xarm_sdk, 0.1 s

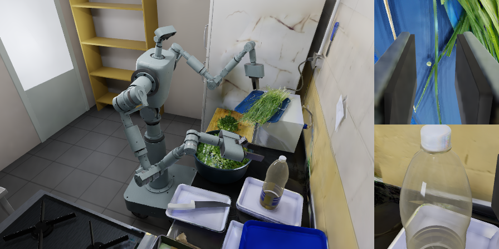R 655 -462 382, 93 19 -31, 20 -98 0, 60. L 662 313 343, 26 -7 -96, 69 -69 23, 19. Base. Head -17 49. Camera 526 -1263 1045, -19 80 -56, 97 23 0
right.set_servo_cartesian([655.4, -462.5, 381.9, 179.6, -72.2, 12.2])
right.set_gripper_position(580)
left.set_servo_cartesian([662.4, 313.4, 342.5, 166.4, -7.4, 46.9])
left.set_gripper_position(185)
base.move(0.0, 0.0, 0.0)
head.move(-17.2, 48.6)

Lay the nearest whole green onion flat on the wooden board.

right.set_servo_cartesian([655.6, -462.3, 381.9, 179.5, -72.3, 12.3])
right.set_gripper_position(575)
left.set_servo_cartesian([668.0, 314.6, 343.1, 166.2, -7.6, 48.0])
left.set_gripper_position(176)
